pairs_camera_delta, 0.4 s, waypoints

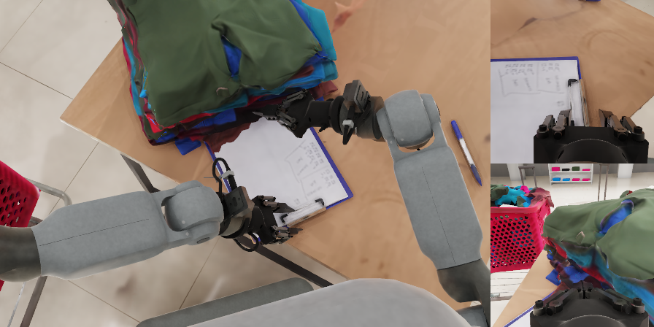R 21 -103 1024, -84 -8 53, 30 -89 35, 0. L 101 117 1048, 67 10 73, 33 85 -41, 45. Camera 1039, 0 -36 -93

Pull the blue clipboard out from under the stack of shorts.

R: position x=+0 y=+0 z=+0 | L: position x=+20 y=+39 z=-14 rotation rx=-3.2 ry=+2.8 rz=+2.4 grip=-5
